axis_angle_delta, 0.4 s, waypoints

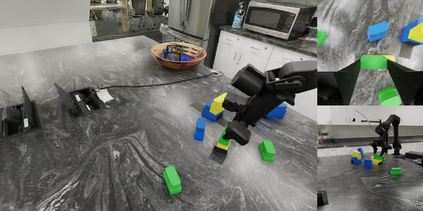R 428 68 83, 40 0 -92, 2 -100 0, 54. Camera 386 575 494, 43 -69 -58, -84 -55 4

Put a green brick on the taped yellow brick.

position: -0.1 -0.1 -1.0; rotation: 0.29 0.92 0.28 0.5; gripper: 1.3
